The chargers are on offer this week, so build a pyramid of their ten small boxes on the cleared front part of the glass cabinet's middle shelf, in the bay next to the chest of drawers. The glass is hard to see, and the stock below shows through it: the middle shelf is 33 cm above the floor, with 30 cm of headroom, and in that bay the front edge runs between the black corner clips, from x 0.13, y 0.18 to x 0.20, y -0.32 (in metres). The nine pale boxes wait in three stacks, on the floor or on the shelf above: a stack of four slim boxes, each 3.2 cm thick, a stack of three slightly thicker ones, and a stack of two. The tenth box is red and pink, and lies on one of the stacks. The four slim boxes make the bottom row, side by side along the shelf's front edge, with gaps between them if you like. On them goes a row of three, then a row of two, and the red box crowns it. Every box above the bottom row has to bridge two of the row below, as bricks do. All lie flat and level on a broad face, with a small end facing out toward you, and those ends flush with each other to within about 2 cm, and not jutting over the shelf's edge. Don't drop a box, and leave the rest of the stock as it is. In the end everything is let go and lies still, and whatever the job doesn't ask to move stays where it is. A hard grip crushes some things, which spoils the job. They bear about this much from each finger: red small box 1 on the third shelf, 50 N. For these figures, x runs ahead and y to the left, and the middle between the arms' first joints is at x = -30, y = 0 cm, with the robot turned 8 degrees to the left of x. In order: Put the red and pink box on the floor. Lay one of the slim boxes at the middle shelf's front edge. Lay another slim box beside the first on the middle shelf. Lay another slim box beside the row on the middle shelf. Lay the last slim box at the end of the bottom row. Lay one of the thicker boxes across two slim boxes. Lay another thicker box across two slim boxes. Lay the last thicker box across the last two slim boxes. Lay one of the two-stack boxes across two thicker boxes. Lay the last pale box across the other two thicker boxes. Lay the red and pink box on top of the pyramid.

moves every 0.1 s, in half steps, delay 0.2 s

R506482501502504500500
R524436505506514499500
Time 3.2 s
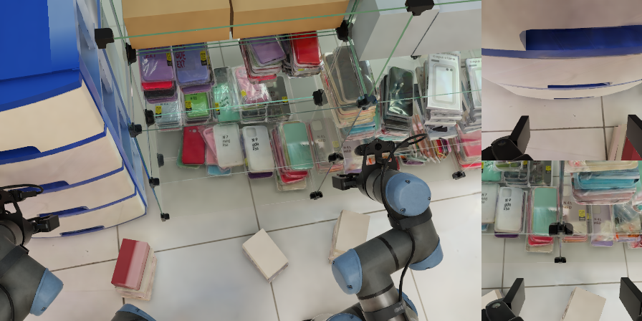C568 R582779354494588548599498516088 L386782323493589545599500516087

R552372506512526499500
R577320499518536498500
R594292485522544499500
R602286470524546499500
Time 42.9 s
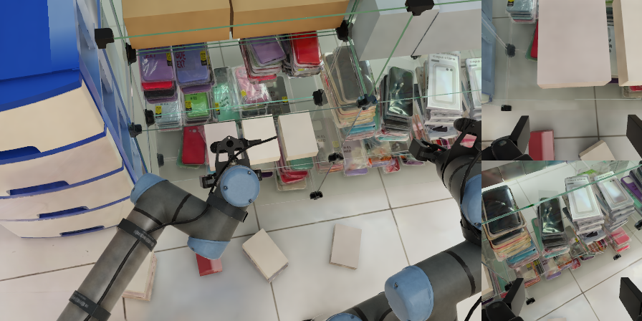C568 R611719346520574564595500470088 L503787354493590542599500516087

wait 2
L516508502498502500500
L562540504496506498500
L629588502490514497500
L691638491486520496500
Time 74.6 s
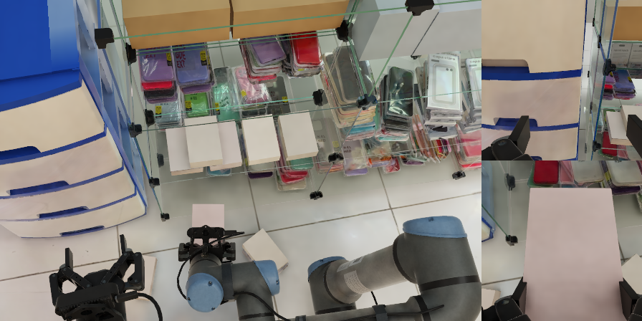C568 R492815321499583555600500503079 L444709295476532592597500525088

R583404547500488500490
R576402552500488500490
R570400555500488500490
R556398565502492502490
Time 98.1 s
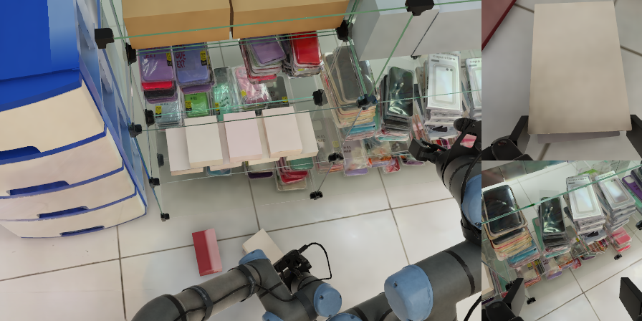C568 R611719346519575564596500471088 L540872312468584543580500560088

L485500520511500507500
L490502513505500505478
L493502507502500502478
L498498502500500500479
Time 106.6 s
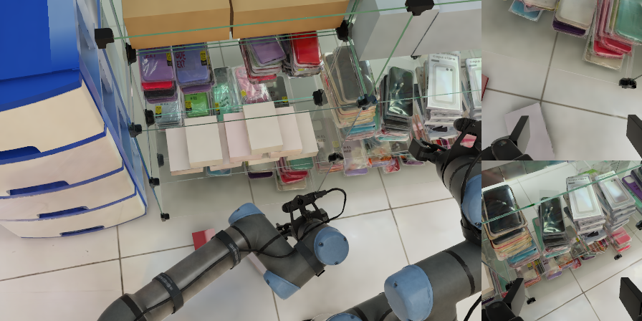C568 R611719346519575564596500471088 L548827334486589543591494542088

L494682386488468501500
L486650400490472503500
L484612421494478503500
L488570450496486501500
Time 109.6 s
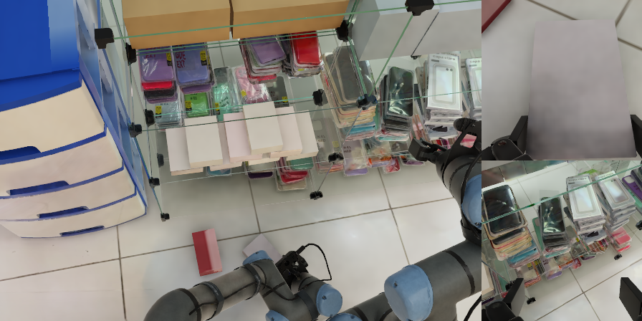C568 R611719346519575564596500471088 L538881315462581544575500566087

L498494502500500500490
L496480501500500500491
L496466501500500500491
L490438503500500500491
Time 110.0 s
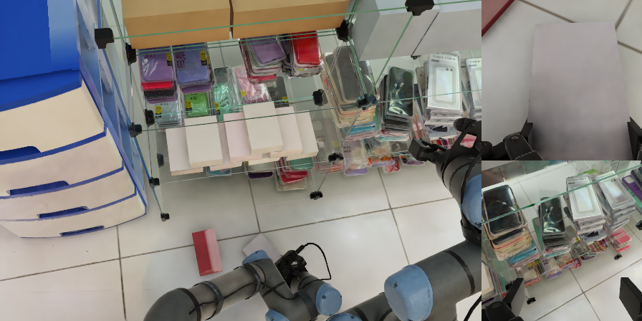C568 R611719346519575564596500471088 L538881315461581544575500566075

L485422506500502500490
L477396509502510498490
L470386512502516498490
L464378516502520500490
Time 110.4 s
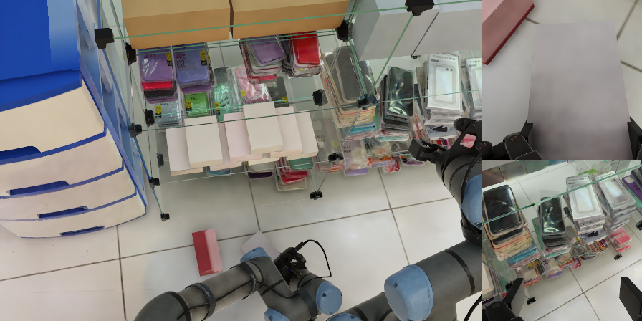C568 R611719346519575564596500471088 L535870316461581544576500565075

L461380519500520500490
L457382519500520500490
L455382519500520500490
L457382519502520500490
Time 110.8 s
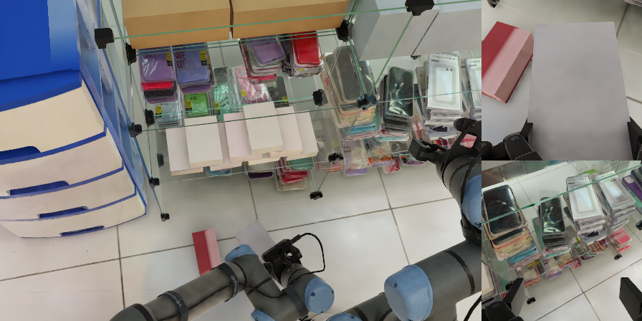C568 R611719346519575564596500471088 L529849318467581549583500555075

L457382521502520500490
L457384523500520500490
L457384523500520500490
L459382525500520500490
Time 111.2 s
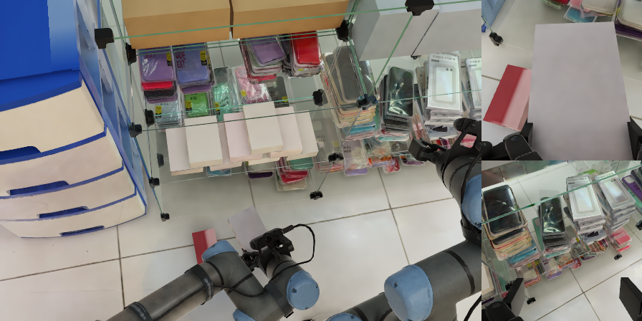C568 R611719346519575564596500471088 L522828322474580553590500544075

L460380527502520500490
L462380532502522500490
L462382532502522500490
L465382536500520500490
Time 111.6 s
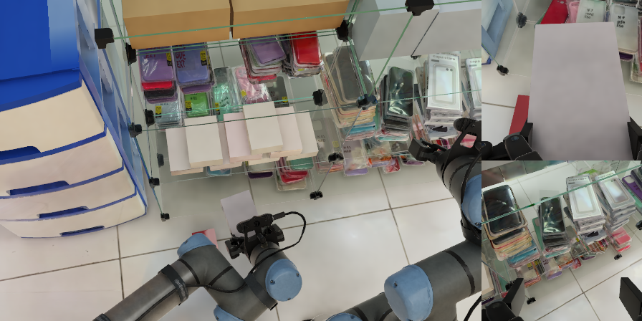C568 R611719346519575564596500471088 L514808326481580556595500532075

L467384540500520500490
L471388553500516498490
L472392561502514498490
L480414562502506500490
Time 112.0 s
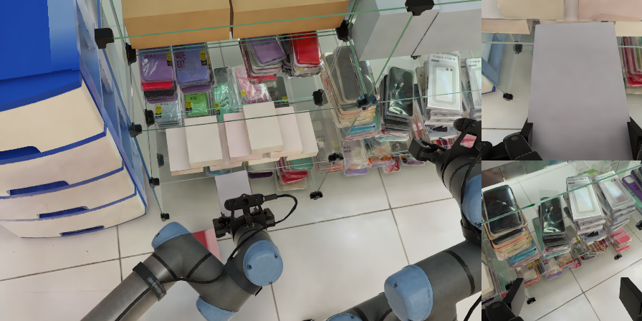C568 R611719346519575564596500471088 L508787333488580558598500520075

L485438557
L492472533
L496486516
hold
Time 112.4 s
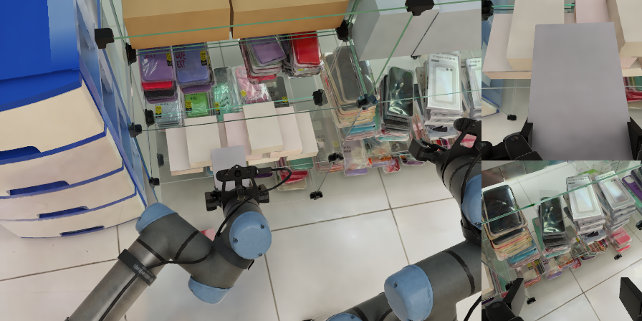C568 R611719346519575564596500471088 L505773344491580559599500515075

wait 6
L497502510
L496506520
L494510530
L496512530
L496512530
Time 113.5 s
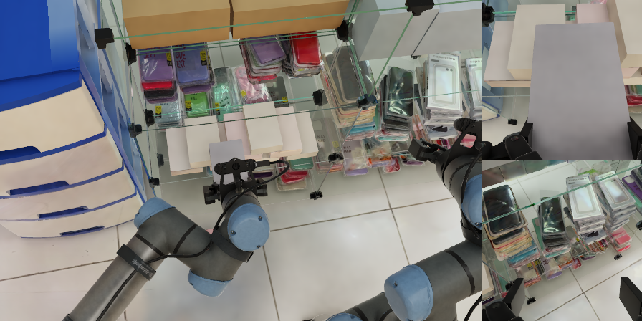C568 R611719346519575564596500471088 L504773347490580559599500515075

L498512530
L496510530
L496508530
L496508530
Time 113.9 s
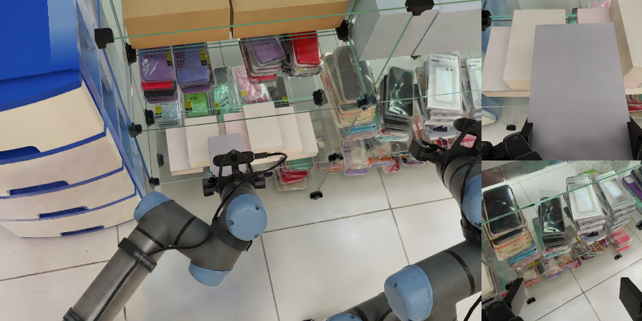C568 R611719346519575564596500471088 L503775352490580559599500515075

L496508532
L496508532
L496508532
L498508530
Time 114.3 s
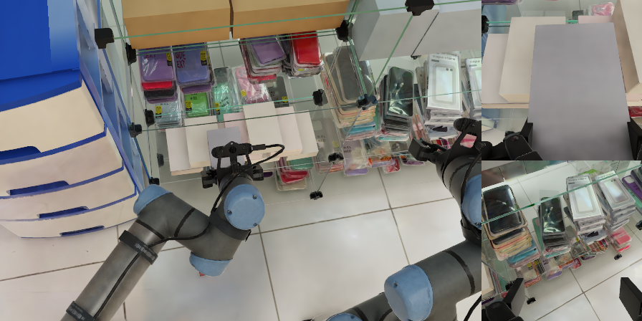C568 R611719346519575564596500471088 L502776358490580559599500515075

L496508530
L496506530
L496506532
L496506532
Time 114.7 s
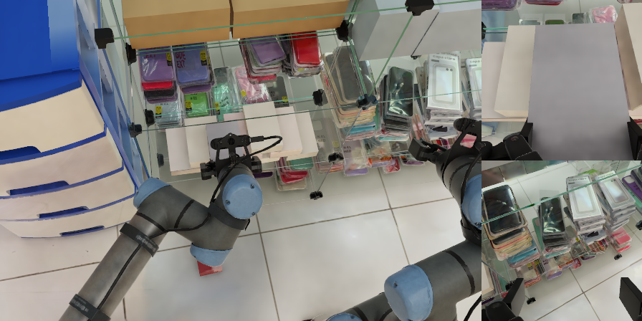C568 R611719346519575564596500471088 L502777363490580559599500515075

L496508532
L496508530
L496506530
L496508530
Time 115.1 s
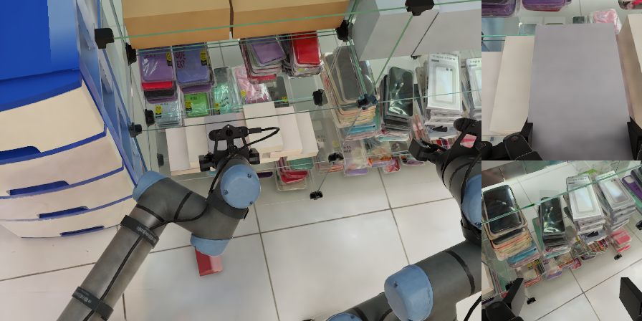C568 R611719346519575564596500471088 L501778369490580559599500515075

L496512530
L500514518
L501512508
L502506498498500498514
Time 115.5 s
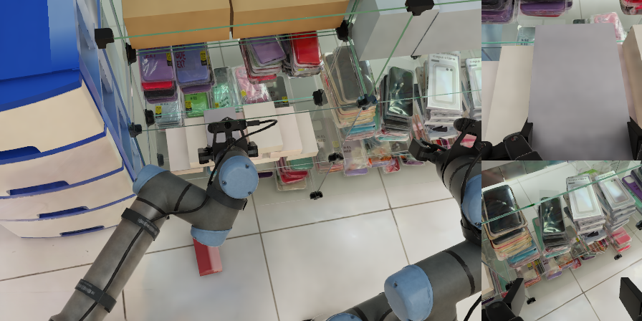C568 R611719346519575564596500471088 L500780374490580559599500515075

L502506496498500500512
L502504484498500500512
L503498476
L504496466
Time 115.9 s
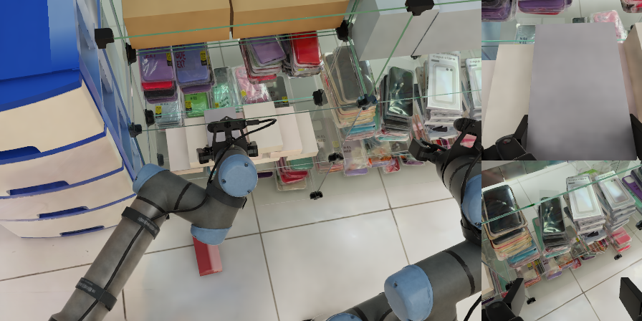C568 R611719346519575564596500471088 L500781374491580559599500515085

L506494467
L507486461
L507478457
L509466443
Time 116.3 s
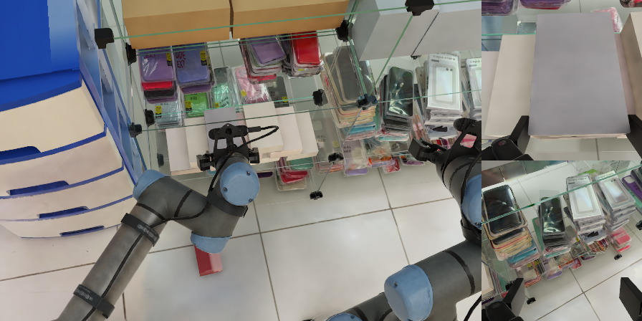C568 R611719346519575564596500471088 L501780368491580559599500515087

L511458431
L509462441
L507472459
L507474463
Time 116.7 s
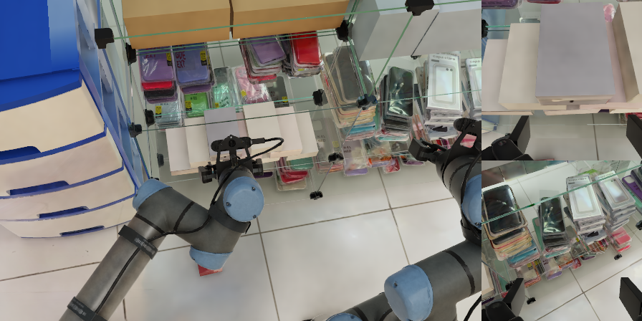C568 R611719346519575564596500471088 L502774358491580559599500515087

L508466449
L505474462
L502490484
hold
